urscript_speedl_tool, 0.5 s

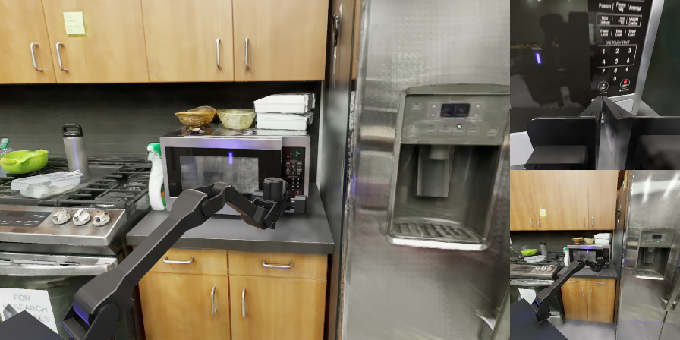R 97 399 1037, 29 8 95, 96 1 -29, 0. Camera 501, 0 28 96, 100 1 0

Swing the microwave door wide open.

speedl(in_tool([-0.018, -0.005, -0.172, -0.11, -0.01, 0.01]), a=5)
rq_move(255)
